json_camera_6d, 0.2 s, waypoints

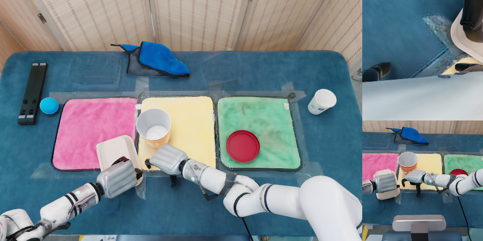R -64 181 816, -25 71 66, -78 -55 29, 89, tips -6 78 140, -13 155 146, -20 83 87, -35 85 76, -54 85 73. L -192 175 791, -19 22 96, 90 -35 26, 87, tips 5 76 142, 16 153 148, 23 82 86, 33 89 71, 50 88 64. Camera 850, -2 -41 -91
{"right": {"position": [-0.064, 0.181, 0.816], "rotation": [-0.567, 0.444, -0.694, -0.785, -0.548, 0.290], "gripper": 0.089, "thumb": [-0.006, 0.078, 0.140], "index": [-0.013, 0.155, 0.146], "middle": [-0.020, 0.083, 0.087], "ring": [-0.035, 0.085, 0.076], "little": [-0.054, 0.085, 0.073]}, "left": {"position": [-0.192, 0.175, 0.791], "rotation": [-0.392, -0.911, 0.130, 0.900, -0.350, 0.259], "gripper": 0.087, "thumb": [0.005, 0.076, 0.142], "index": [0.016, 0.153, 0.148], "middle": [0.023, 0.082, 0.086], "ring": [0.033, 0.089, 0.071], "little": [0.050, 0.088, 0.064]}}

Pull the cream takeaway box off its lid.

{"right": {"position": [-0.068, 0.180, 0.815], "rotation": [-0.585, 0.451, -0.674, -0.779, -0.544, 0.312], "gripper": 0.094, "thumb": [-0.006, 0.079, 0.140], "index": [-0.013, 0.155, 0.146], "middle": [-0.020, 0.083, 0.087], "ring": [-0.035, 0.085, 0.075], "little": [-0.054, 0.085, 0.073]}, "left": {"position": [-0.194, 0.178, 0.794], "rotation": [-0.386, -0.913, 0.129, 0.915, -0.361, 0.181], "gripper": 0.094, "thumb": [0.005, 0.076, 0.142], "index": [0.016, 0.152, 0.148], "middle": [0.023, 0.082, 0.086], "ring": [0.033, 0.089, 0.071], "little": [0.050, 0.088, 0.064]}}
